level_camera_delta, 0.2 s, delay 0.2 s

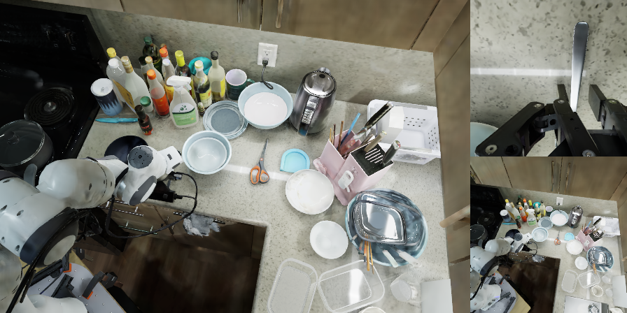R -260 1202 541, 5 97 24, -98 0 19, 29. Camera 1223, -1 89 46, 100 1 0

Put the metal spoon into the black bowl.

R503506506501500500501
